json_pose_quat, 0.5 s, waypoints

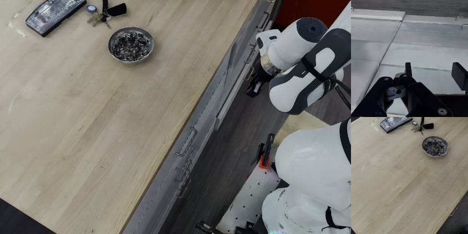R 285 -297 -37, 25 -8 -97, -16 98 -12, 60. Camera 153 297 819, 27 -37 -89, -81 -59 0
{"arm": {"position": [0.285, -0.297, -0.037], "rotation": [0.120, -0.087, 0.987, -0.052], "gripper": 0.060}}

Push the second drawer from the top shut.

{"done": true}
